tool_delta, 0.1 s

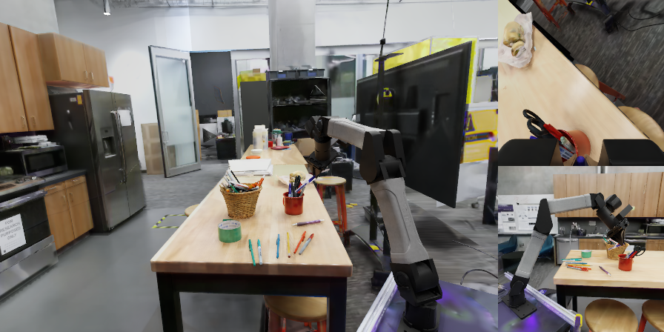R 253 250 1040, 20 72 67, 60 45 -66, 7. Camera 425, -1 19 98, 100 4 0

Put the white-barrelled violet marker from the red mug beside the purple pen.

R476524513486489517495
